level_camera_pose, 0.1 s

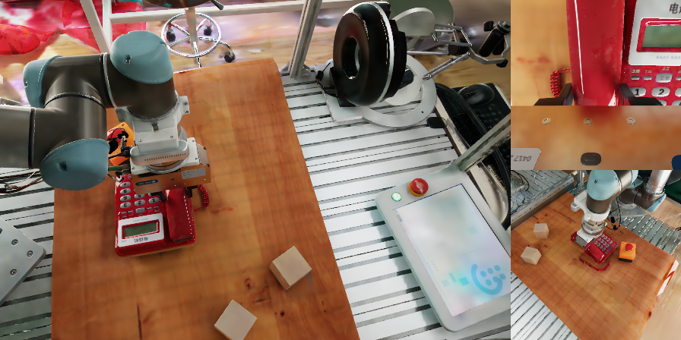R -110 743 306, 4 99 -16, -98 0 -22, 48. Camera 817, 7 89 45, 100 -8 0
R473686327504599484402500478048

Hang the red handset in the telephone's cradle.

R473687327503599484402500478004
